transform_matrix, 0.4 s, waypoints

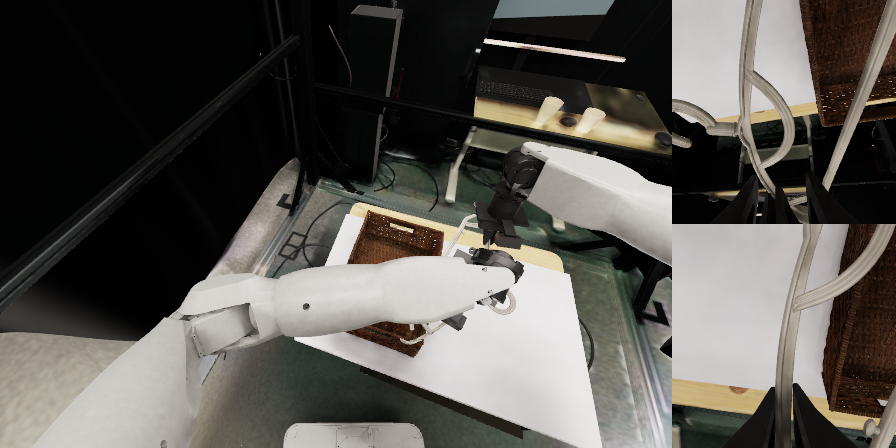R 539 -319 278, -19 -4 -98, 25 96 -9, 11. L 428 -227 300, 41 -29 -86, 58 82 0, 31. Base. Camera 160 60 849, 60 0 -80, 0 -100 0
right matrix: -0.950 0.250 -0.186 0.539 0.262 0.964 -0.045 -0.319 0.168 -0.091 -0.982 0.278; gripper: 0.011
left matrix: -0.704 0.579 0.411 0.428 0.502 0.815 -0.287 -0.227 -0.502 0.004 -0.865 0.300; gripper: 0.031
base: 0.000 0.000 0.000

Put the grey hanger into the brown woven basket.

right gripper: 0.000
left matrix: -0.697 0.601 0.392 0.432 0.520 0.799 -0.301 -0.235 -0.495 -0.006 -0.869 0.270
